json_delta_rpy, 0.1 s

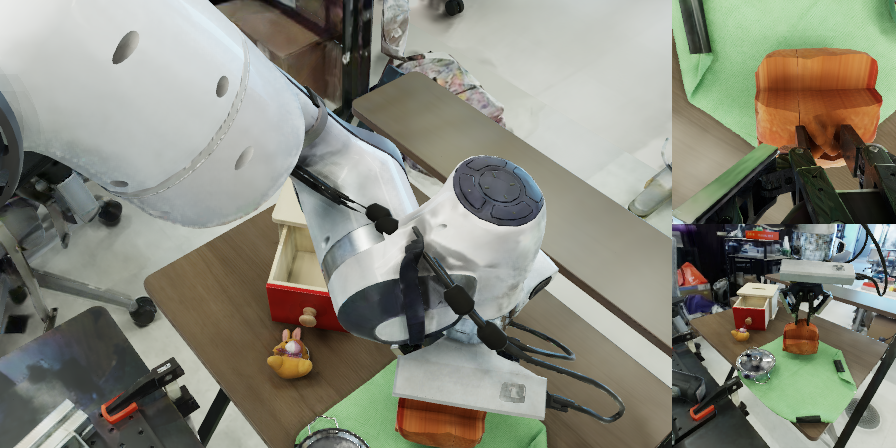R 590 -95 108, 8 8 -99, -71 71 0, 29. Camera 249 -351 817, 39 54 -74, 81 -59 0

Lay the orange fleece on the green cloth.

{"arm": {"position": {"x": 0.1, "y": -1.0, "z": -2.8}, "rotation": {"roll": 0.6, "pitch": -0.4, "yaw": -0.2}, "grip": 0.00}}
